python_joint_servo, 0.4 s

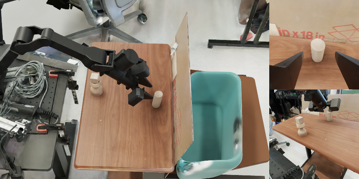R joints 0 128 95 -8 0 -9, 603 4 78, 76 0 -65, 10 -99 12, 55. Camera 610 -819 1195, -5 59 -80, 100 8 0
arm.servo_j([0.008, 2.242, 1.666, -0.136, 0.004, -0.150])
arm.gripper.move(0.055)

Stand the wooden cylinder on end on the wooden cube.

arm.servo_j([0.006, 2.416, 1.813, -0.110, 0.001, -0.165])
